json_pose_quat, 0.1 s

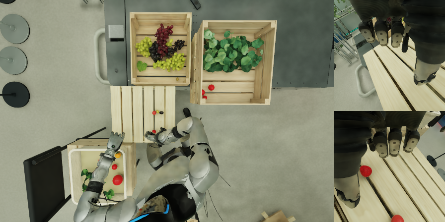R 124 12 183, 15 -23 -96, -5 97 -24, 79, tips -10 44 142, -5 150 141, -20 81 88, -31 82 80, -48 89 77. L 212 188 253, -7 10 -99, 58 -80 -12, 55, tips 3 59 144, 2 130 144, 11 84 89, 24 88 82, 39 94 78. Camera 252 -172 987, -8 6 -99, -56 -83 0
{"right": {"position": [0.124, 0.012, 0.183], "rotation": [0.069, -0.034, 0.990, -0.120], "gripper": 0.079, "thumb": [-0.010, 0.044, 0.142], "index": [-0.005, 0.150, 0.141], "middle": [-0.020, 0.081, 0.088], "ring": [-0.031, 0.082, 0.080], "little": [-0.048, 0.089, 0.077]}, "left": {"position": [0.212, 0.188, 0.253], "rotation": [0.057, -0.949, -0.309, 0.018], "gripper": 0.055, "thumb": [0.003, 0.059, 0.144], "index": [0.002, 0.130, 0.144], "middle": [0.011, 0.084, 0.089], "ring": [0.024, 0.088, 0.082], "little": [0.039, 0.094, 0.078]}}

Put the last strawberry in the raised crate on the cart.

{"right": {"position": [0.111, 0.026, 0.192], "rotation": [0.029, -0.001, 0.996, -0.084], "gripper": 0.047, "thumb": [-0.017, 0.061, 0.143], "index": [-0.017, 0.128, 0.146]}, "left": {"position": [0.213, 0.188, 0.253], "rotation": [0.058, -0.949, -0.309, 0.017], "gripper": 0.057, "index": [0.002, 0.129, 0.144]}}
